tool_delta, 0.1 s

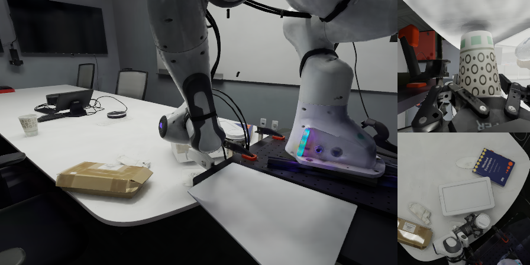R 149 334 807, 75 39 53, -57 -1 82, 80. Camera 431, 0 33 94, 100 0 0

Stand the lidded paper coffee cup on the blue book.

R495498497500500499499
